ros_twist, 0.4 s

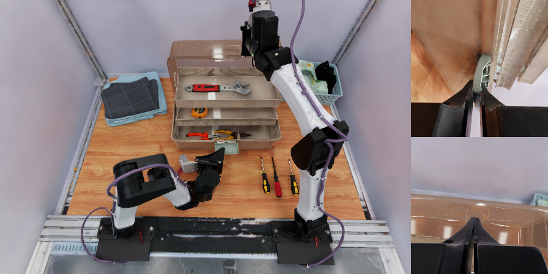R 569 -110 343, 95 13 -29, 13 -99 0, 0. L 270 -27 93, 98 -13 -15, 15 -1 99, 9. Camera -114 12 854, 50 2 -86, 2 -100 -2

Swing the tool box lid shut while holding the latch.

right_twist: {linear: {x: 0.000, y: -0.001, z: 0.000}, angular: {x: 0.00, y: 0.00, z: 0.00}}
right_gripper: {position: 0.000}
left_twist: {linear: {x: 0.002, y: -0.002, z: 0.003}, angular: {x: -0.06, y: 0.01, z: 0.01}}
left_gripper: {position: 0.000}
